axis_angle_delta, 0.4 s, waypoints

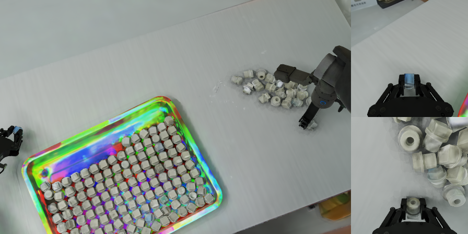R 459 -398 17, -9 -1 -100, 64 -76 -5, 22. L 547 389 61, 74 -43 -51, -53 -85 -5, 17. Camera 108 33 1162, 35 -6 -94, -17 -99 0

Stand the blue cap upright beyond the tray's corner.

right position: 0.0 0.0 0.0; rotation: -0.97 0.11 0.20 0.4; gripper: 0.0
left position: -0.2 0.3 -1.5; rotation: -0.81 -0.44 0.38 6.7; gripper: 0.0
